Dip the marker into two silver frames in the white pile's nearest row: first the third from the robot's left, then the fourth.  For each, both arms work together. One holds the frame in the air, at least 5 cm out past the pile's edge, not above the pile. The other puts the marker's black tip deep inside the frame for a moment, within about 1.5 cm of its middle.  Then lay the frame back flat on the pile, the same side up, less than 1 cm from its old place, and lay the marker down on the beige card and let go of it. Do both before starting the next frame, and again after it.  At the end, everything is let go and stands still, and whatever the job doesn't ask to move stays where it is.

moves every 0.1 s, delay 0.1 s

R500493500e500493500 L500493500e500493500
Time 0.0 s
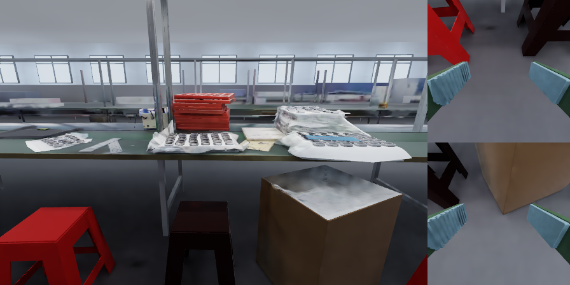C515 R603697392501568573600500499086e607661255 L399709380498567574600504499086e395663243 E500515

R499487498e500486499 L499484501e500486500
R499483498e500482499 L499480501e500482500
R499483499e500482499 L500481500e500482500
R500483500e501482500 L500481500e499482500
R500483499e501482500 L500481500e499482500
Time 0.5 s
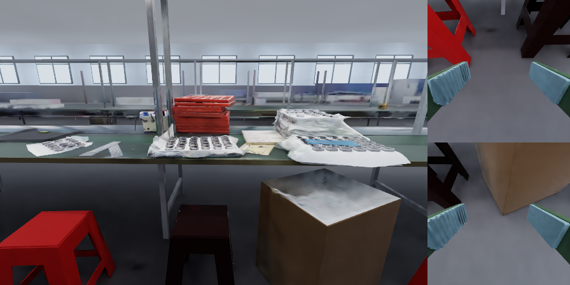C515 R600692389501568573600500498086e603656252 L396704378498567574600504499086e392658241 E500515

R500483499e500482499 L499481500e500482500
R499482500e500482500 L499482500e500482500
R499482500e500482500 L500481501e500482500
R500483499e500483499 L500481500e500482500
R500483499e500483499 L499481500e500482499
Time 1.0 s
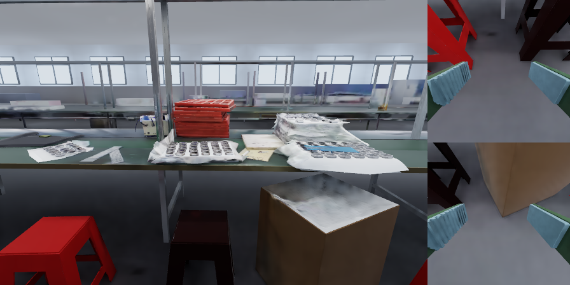C515 R601697389502568573600500497086e603660253 L397708382499567574600504498086e391662244 E500515

R499483499e500482500 L500482500e500482500
R500482500e500482500 L500481500e500482500
R500482500e500482500 L499481500e500482500
R500483499e500482499 L499482500e499482500
R500483499e500482499 L500481501e499482500
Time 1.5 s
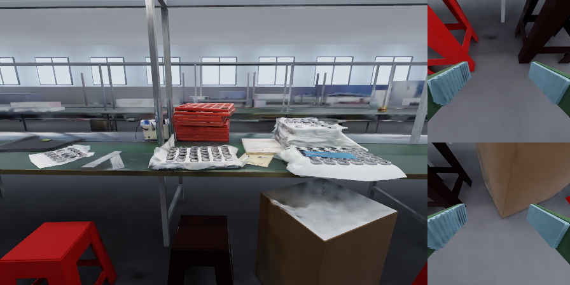C515 R602695390502568573600500497086e604658253 L398706382499567574600504498086e392660244 E500515

R499482499e500482500 L500481500e500482500
R499482500e500482500 L500481500e500482500
R500483500e501482500 L499481500e500482500
R500483500e501483499 L499481500e500483500
R500483499e500483499 L500481500e500483500
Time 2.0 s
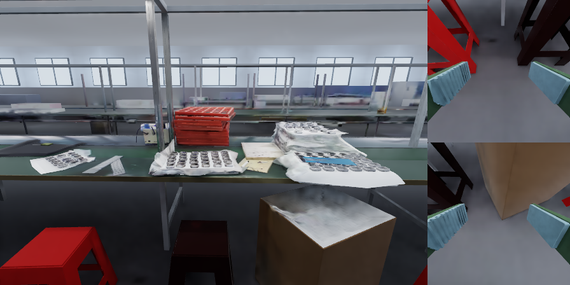C515 R603692391501568573600500499086e608656255 L399704379497567574600504500086e396658241 E500515

R500482499e500482499 L500482501e500482500
R500482499e500482499 L499481501e500482500
R500483499e500482500 L499480500e499482500
R499483500e500482500 L500481500e499482499
R499482500e500482500 L500482500e500482500
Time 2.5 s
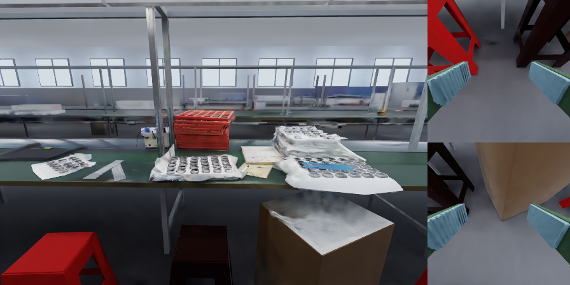C515 R602694393501568573600500499086e606658257 L398705381498567574600504500086e395659244 E500515

R500482500e500482500 L499482500e500482500
R500483499e500482499 L500481500e500482500
R500483499e500482499 L500481500e500482500
R500483499e500482499 L499481500e500482500
R500482500e500482500 L499481500e500482500
